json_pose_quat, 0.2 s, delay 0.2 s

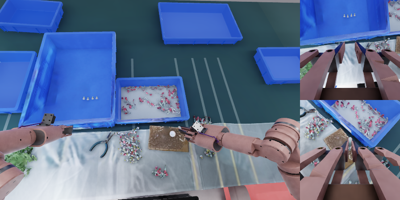R 544 -86 123, 39 36 -85, 70 -72 2, 8. L 555 364 190, 37 -3 -93, -9 -100 0, 25. Camera 388 105 755, 43 -8 -90, -6 -100 6
{"right": {"position": [0.544, -0.086, 0.123], "rotation": [0.097, -0.890, -0.364, -0.258], "gripper": 0.008}, "left": {"position": [0.555, 0.364, 0.190], "rotation": [0.007, 0.981, -0.044, 0.190], "gripper": 0.025}}

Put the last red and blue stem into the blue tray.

{"right": {"position": [0.648, -0.058, 0.125], "rotation": [0.153, -0.894, -0.169, -0.385], "gripper": 0.000}, "left": {"position": [0.556, 0.364, 0.190], "gripper": 0.026}}
